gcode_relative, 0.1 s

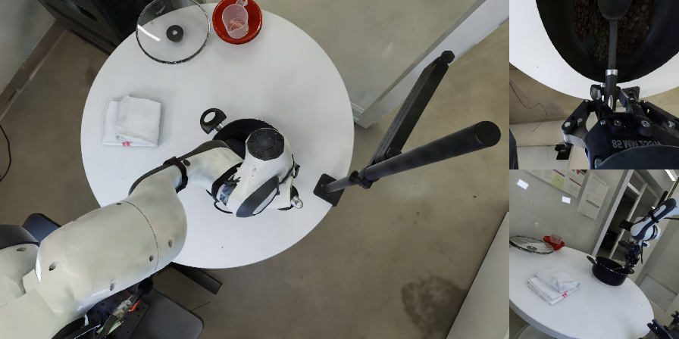R 612 -315 131, -7 -23 -97, 98 -22 -2, 44. Camera 515 -289 1036, 12 8 -99, 52 -86 -1

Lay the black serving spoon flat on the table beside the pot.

G91 G1 X0.0 Y0.0 Z0.0 A-0.1 B-0.1 C0.0 S3.8
